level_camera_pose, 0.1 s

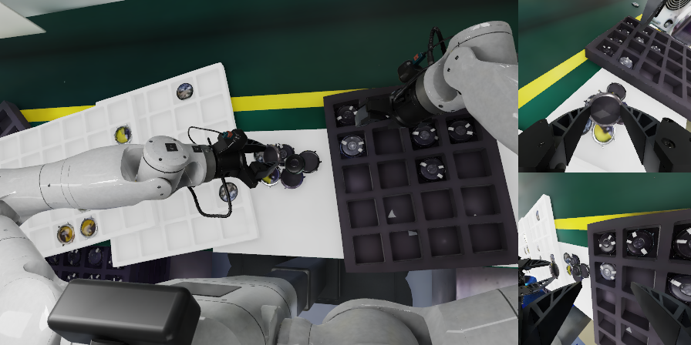R 40 751 214, -54 84 -4, 84 54 4, 75. L -193 776 172, 58 78 22, 58 -21 -79, 53. Camera 865, -26 95 17, 96 27 0
R510688303446584496584554504075 L452694293558578522558479421053

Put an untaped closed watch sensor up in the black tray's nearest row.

R504686304433575497575567503076 L450689297578559521540479411036
